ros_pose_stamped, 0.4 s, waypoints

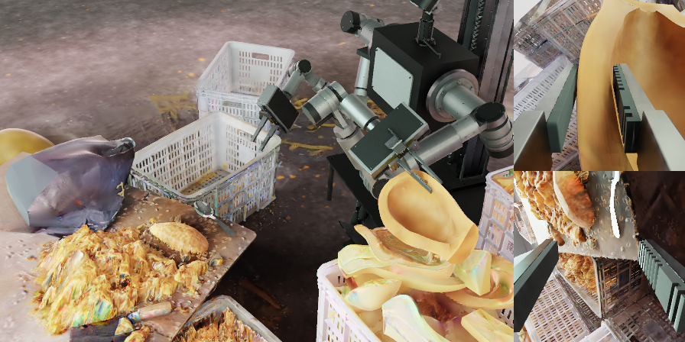R 451 -163 496, 69 47 -56, -57 -13 -81, 46. L 327 590 814, -30 91 -30, 80 7 -59, 20. Camera 1018 1494 1583, -27 -78 -56, -95 32 0
right_pose: {position: {x: 0.4507, y: -0.1626, z: 0.4959}, orientation: {x: -0.732, y: 0.493, z: -0.174, w: 0.438}}
right_gripper: {position: 0.0464}
left_pose: {position: {x: 0.3273, y: 0.5899, z: 0.8142}, orientation: {x: -0.660, y: -0.461, z: -0.172, w: 0.568}}
left_gripper: {position: 0.0202}

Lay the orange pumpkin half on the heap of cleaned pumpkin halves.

right_pose: {position: {x: 0.4509, y: -0.1626, z: 0.4962}, orientation: {x: -0.731, y: 0.494, z: -0.174, w: 0.438}}
right_gripper: {position: 0.0462}
left_pose: {position: {x: 0.3266, y: 0.5909, z: 0.7861}, orientation: {x: -0.658, y: -0.466, z: -0.177, w: 0.565}}
left_gripper: {position: 0.0000}
